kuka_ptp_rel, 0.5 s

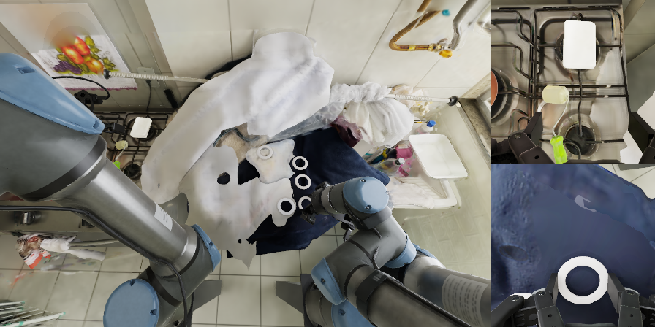R joints -55 -71 -162 -21 90 154, 293 -199 181, 22 15 -96, -85 51 -11, 55. L joints -43 -114 -112 -29 74 45, 564 544 210, 37 0 -93, -1 -100 0, 88. Camera 68 -1 901, 47 2 -88, 2 -100 -1

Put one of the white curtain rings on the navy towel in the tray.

R: PTP_REL {A1 -0.18, A2 0.89, A3 0.20, A4 -1.10, A5 0.07, A6 -0.18}
R: GRIP(46.0)
